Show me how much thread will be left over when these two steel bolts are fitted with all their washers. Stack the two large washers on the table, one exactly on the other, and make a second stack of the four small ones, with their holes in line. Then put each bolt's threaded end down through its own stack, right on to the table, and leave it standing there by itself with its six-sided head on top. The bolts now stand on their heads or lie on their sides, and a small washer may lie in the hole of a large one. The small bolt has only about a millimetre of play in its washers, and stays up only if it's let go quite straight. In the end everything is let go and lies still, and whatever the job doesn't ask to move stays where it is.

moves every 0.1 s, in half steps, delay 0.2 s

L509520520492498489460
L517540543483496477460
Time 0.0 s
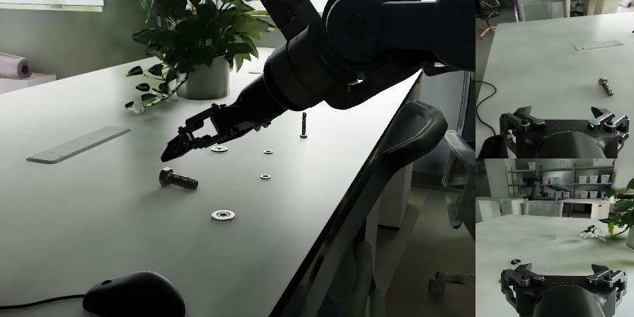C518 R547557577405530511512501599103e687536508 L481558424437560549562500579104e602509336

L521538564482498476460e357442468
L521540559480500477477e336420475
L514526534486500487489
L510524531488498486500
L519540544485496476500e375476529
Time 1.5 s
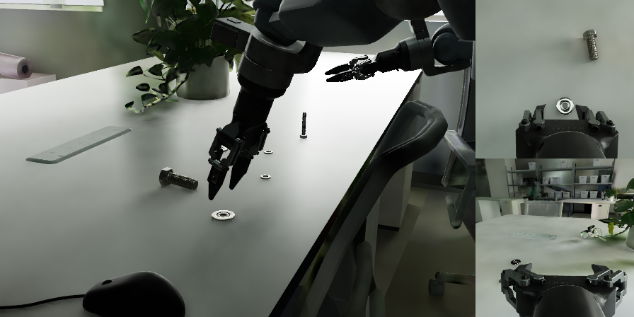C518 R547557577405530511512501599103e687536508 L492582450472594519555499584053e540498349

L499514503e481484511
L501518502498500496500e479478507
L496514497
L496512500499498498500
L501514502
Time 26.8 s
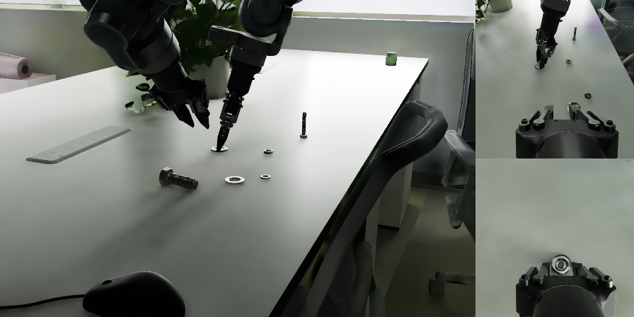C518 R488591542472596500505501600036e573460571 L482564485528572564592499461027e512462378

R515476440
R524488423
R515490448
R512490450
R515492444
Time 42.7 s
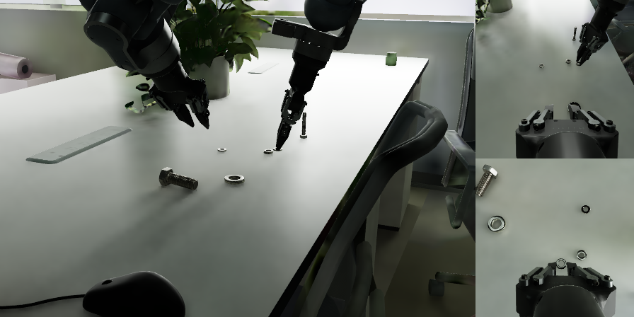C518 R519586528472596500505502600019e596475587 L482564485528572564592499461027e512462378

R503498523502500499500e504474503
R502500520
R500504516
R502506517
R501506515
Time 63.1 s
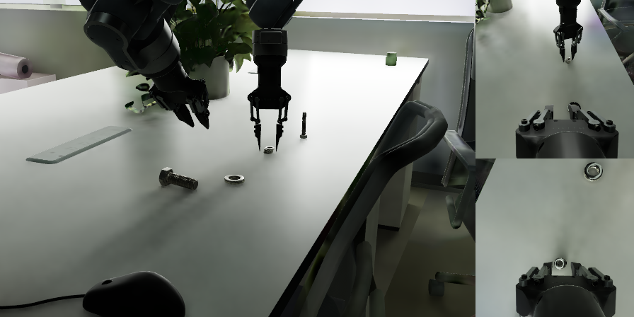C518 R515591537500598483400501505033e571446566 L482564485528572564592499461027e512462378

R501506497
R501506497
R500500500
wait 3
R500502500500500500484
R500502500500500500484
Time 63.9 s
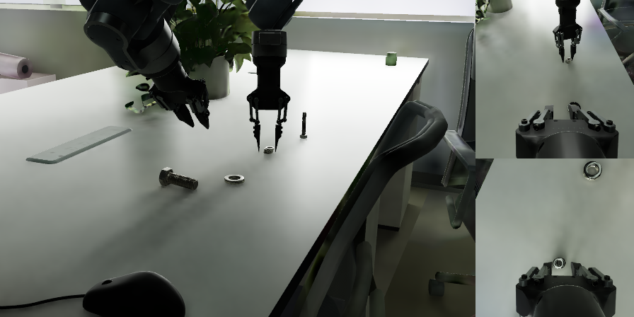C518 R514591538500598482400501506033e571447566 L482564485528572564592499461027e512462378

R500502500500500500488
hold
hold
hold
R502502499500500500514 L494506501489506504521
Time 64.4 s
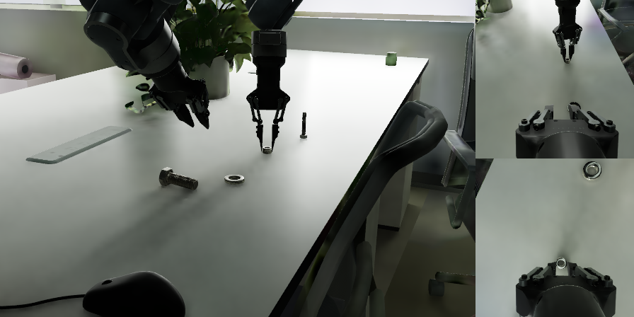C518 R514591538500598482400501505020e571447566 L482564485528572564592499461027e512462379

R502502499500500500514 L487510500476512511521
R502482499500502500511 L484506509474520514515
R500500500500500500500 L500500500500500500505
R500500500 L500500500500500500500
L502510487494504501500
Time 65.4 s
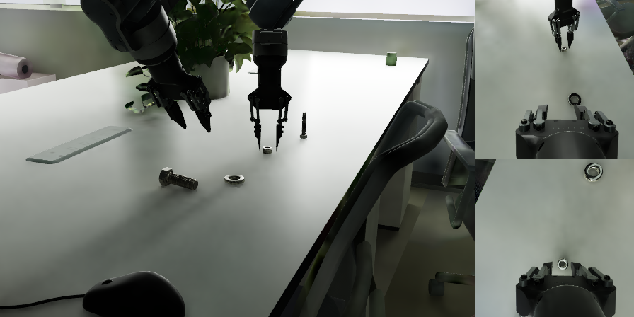C518 R515591537500598482400501505033e571446566 L480565485528581552588499453048e509458386

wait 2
R500482500500502500500 L493506499489508506500
R500464500 L487512500479514511500
R503462494489514501500 L484508509477522512500
R509472488480526502500 L484506504480526513500
R521482489480530502500 L482508501484528513500
R520484482480530504500 L486506503486530512500
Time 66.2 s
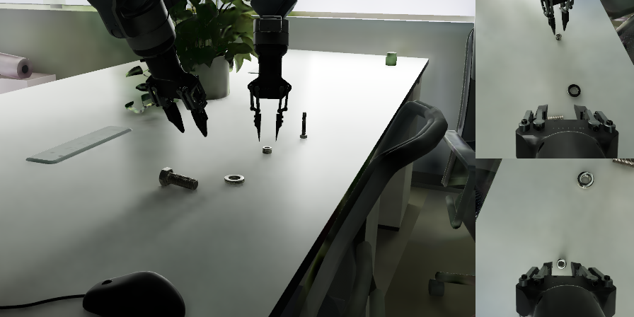C518 R515585537498598478401501512033e575443569 L478567485527589537582499443048e508456395

R522484477481528506500e564514551 L488506502488532511500
R523488480481528506500e567518552 L489504504491532512500
R525488475479528507500 L488504502491532512500e497506536
R529492478479530507500 L490504503492532511500e498508533
R529492478481528508500 L495506507496532509500
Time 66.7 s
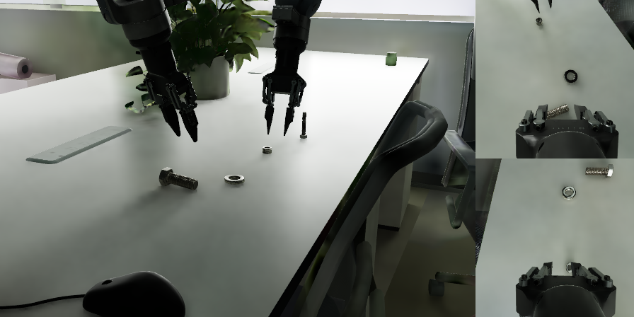C518 R519580534485592464408500538033e590445581 L475569485525595519563499422048e506454408

R528492476481528508500 L496508505494534510500
R529492473481528511500 L496508502494534510500
R530492475481528511500e579536532 L496506502496534509500
R531492474482528510500e580538529 L495504503496534509500
R528492476483530511500 L496504505497534511500
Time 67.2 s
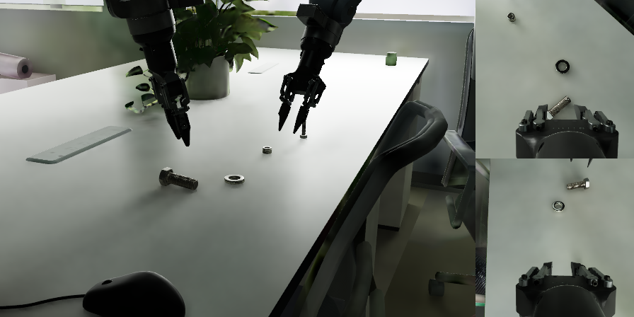C518 R524578530466583457421500561033e608450590 L474571485520598507537499407048e506454416

R527490474483528514500 L497504506499534510500e499504507
R530492475484528513500 L499504503499534507500e500508500
R523498483490516507500 L505504504501520502500
R515502485 L504504503500520504500
L502506504501530506500
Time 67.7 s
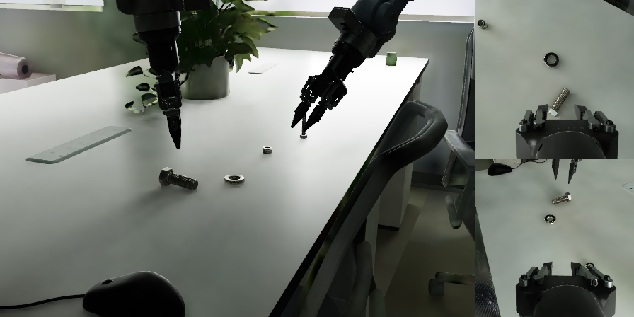C518 R530576527446573458439500579033e624458595 L472572485512599500509499400048e506454419

L505506504501536506500
L504506503500534509500e499508489
L504506503502534508500e499510485
L510506506505534504500
L507508501503534505500
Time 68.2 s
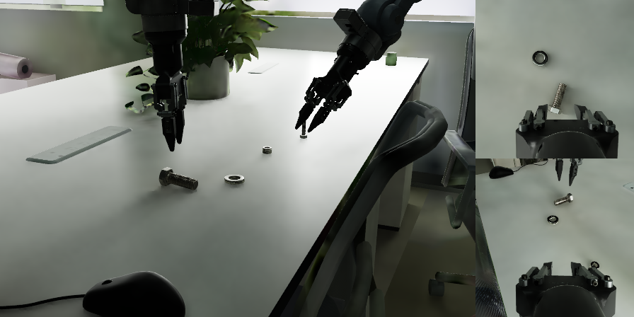C518 R531576525445572457439501580033e626459595 L471573485504600498482499402048e506454418

L506506503503536505500
L505508504502524504500
L505510502501510502500
L505514502
L505516502502504499500
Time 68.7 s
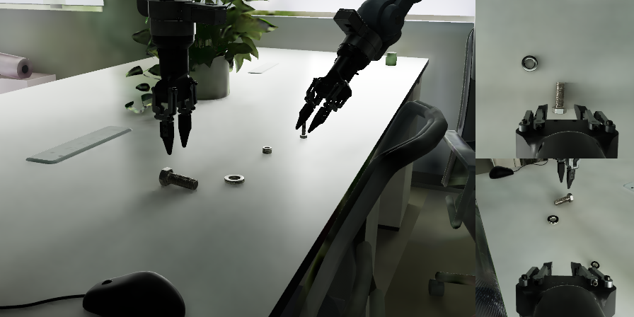C518 R531576525445572457439501580033e626459595 L471575486499600500457499409048e506454416

L501514502
L503506501
hold
hold
hold
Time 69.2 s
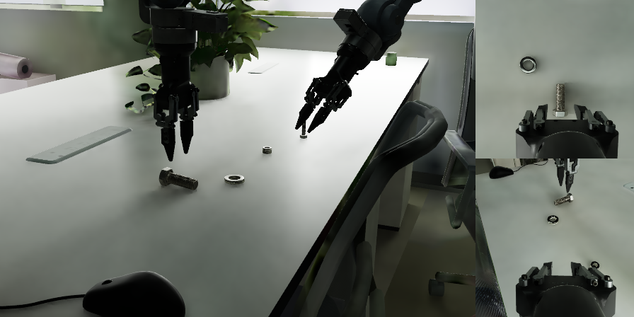C518 R531576525445572457439501580033e626459595 L472578486499600500455500410048e506456415

L507520496
L511534492500502500500
L515532490
L509526495
L502526499
L499526498
L500522500e502502520
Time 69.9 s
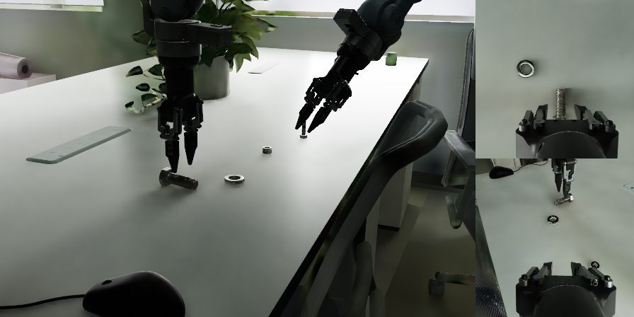C518 R531576525445572457439501580033e626459595 L474583485499600501455500411048e505459415

L500518500e502498520
L498512501
L496510502
L498514501
L502516499
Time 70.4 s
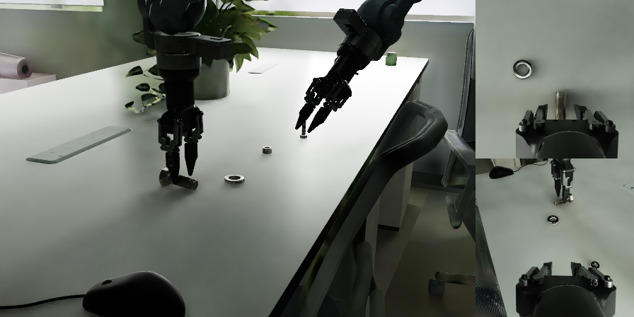C518 R531576525445572457439501580033e626459595 L474588485499600501455500411048e505460417

L500510500500500500460
L501504502500500500460
L501502502498500501463e501496511
L501502502498500501482e501496511
L500502500500502500482
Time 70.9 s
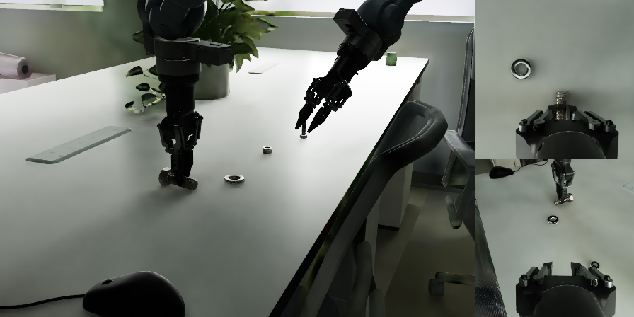C518 R531576525445572457439501580033e626459595 L474590484499600501455500411019e505461418

L500502500499500498482
hold
hold
hold
hold
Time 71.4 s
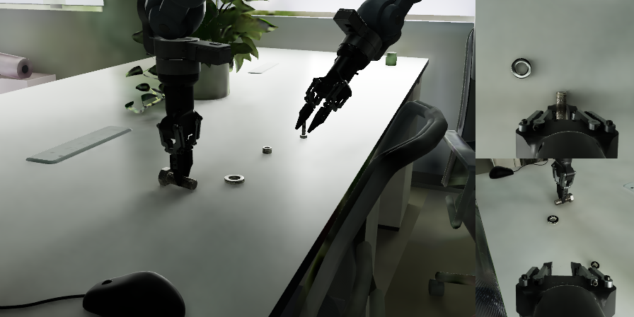C518 R531576525445572457439501580033e626459595 L473590485499600500455500411019e505461419

L502482499
L502464499500496500490
L507462496501482502490
L510470493501468502490
L525482487502464499490
L524486485500464500490
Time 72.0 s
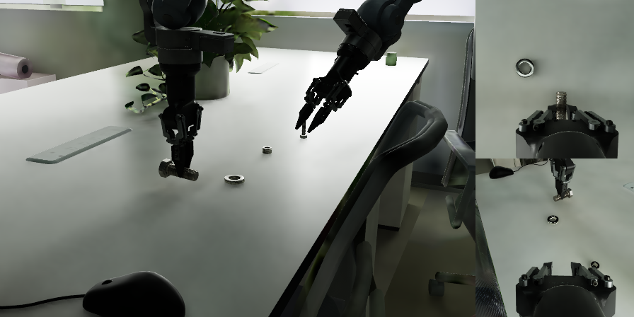C518 R531576525445572457439501580033e626459595 L475585484499600500464499407019e506457417

L525490484500464500490
L526490488500466500490
L525492484502464499490
L526494486502464499490e500504466
L527496483499464498490
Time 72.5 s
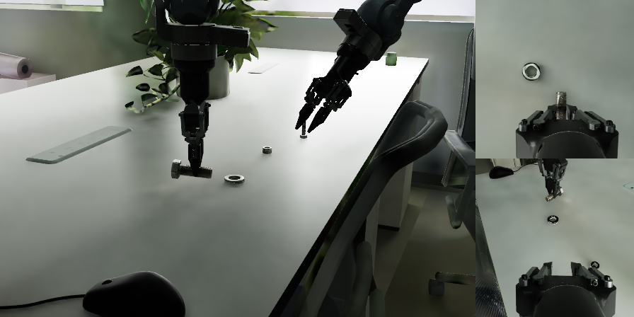C518 R531576525445572457439501580033e626459595 L481583479499600499496499400019e506455411

L530496488501464497490
L527498487502466499490
L528500485500464500490
L529500486500464500490
L527502487502464499490
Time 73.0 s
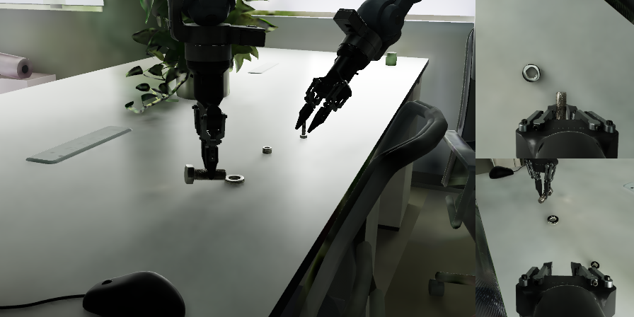C518 R531576525445572457439501580033e626459595 L487583474499600499530499404019e506456403

L523510488502464499490e502524470
L520514491502468499490e500528475
L517510498501480497490
L507508501499492498490
L500508504500496500490
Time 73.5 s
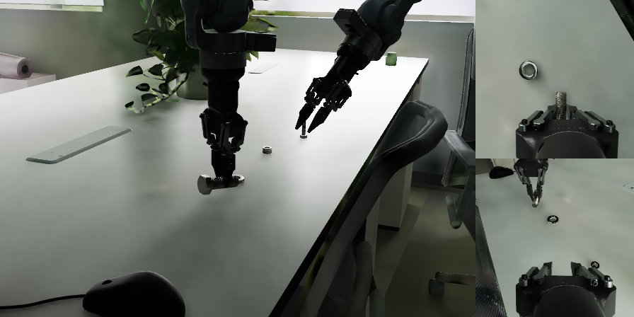C518 R531576525445572457439501580033e626459595 L492586471499600499557499418019e507459397

L500512504
L500514504502496499490
L497514504
L497510504
L497502504
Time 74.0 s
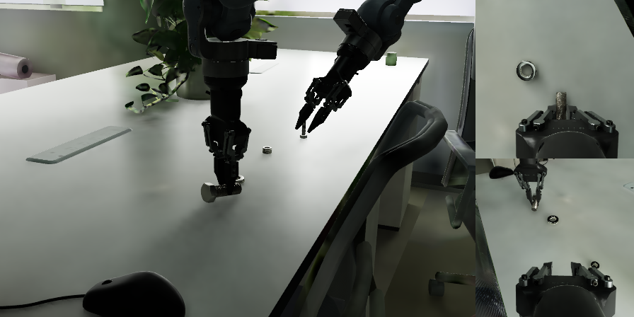C518 R531576525445572457439501580033e626459595 L493589470500600499560499420019e506461398

L497500504
L497500504
L499500503
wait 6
L501500502500498500530
L501500502500498500530
L500500500500500500526
L498498501500500500509
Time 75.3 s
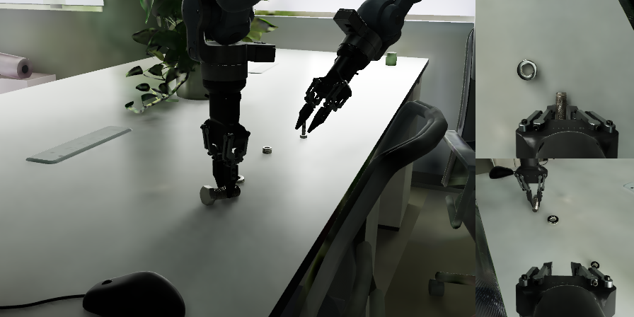C518 R531576525445572457439501580033e626459595 L493590471500600499561499420030e506462398

hold
hold
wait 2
L500480500
L498460501
L495456498510500490500
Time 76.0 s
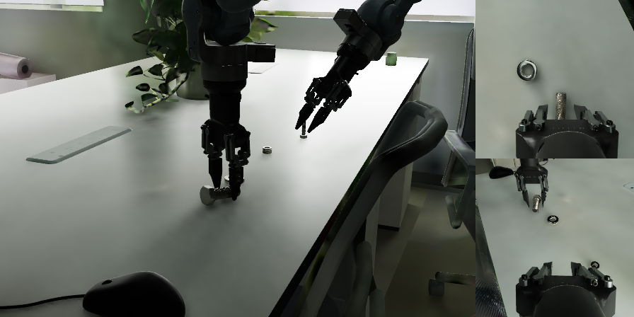C518 R531576525445572457439501580033e626459595 L493590471500600499561499420047e506462397

L492466493517500477500
L479476482520496473500
L471478484521496472500
L470484478521498472500
L467488477521496472500
